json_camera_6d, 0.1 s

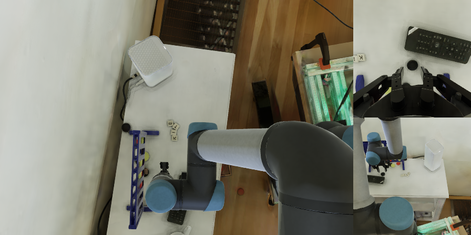R -41 209 1031, 0 7 100, -3 100 -7, 40. Camera 1088, 0 -7 -100
{"arm": {"position": [-0.041, 0.209, 1.031], "rotation": [0.999, 0.033, -0.001, -0.033, 0.997, -0.065], "gripper": 0.040}}

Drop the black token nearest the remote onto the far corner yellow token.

{"arm": {"position": [-0.041, 0.209, 1.035], "rotation": [0.999, 0.033, 0.000, -0.033, 0.997, -0.064], "gripper": 0.040}}
